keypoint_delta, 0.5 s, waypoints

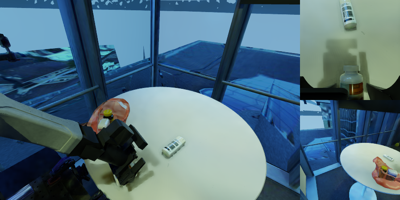R -68 523 317, 48 82 31, 54 0 -84, 74. Camera 553, 2 54 84, 100 -4 0

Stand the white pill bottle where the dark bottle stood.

R558477537391543436395544428
